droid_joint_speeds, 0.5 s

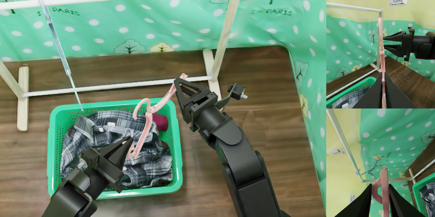R joints -9 -3 14 -111 -88 -35 15, 478 -31 349, 87 48 -9, -7 -5 -100, 27. L joints -5 -14 -2 117 35 -33 -30, 363 95 352, 69 -72 -5, -72 -69 8, 3. Camera 89 59 1156, 39 -5 -92, -14 -99 0

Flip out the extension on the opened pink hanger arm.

[0.01, 0.00, 0.01, 0.00, 0.01, 0.02, -0.01, 1.00, -0.35, -0.16, 0.23, -0.03, 0.03, -0.25, 0.36, 0.99]
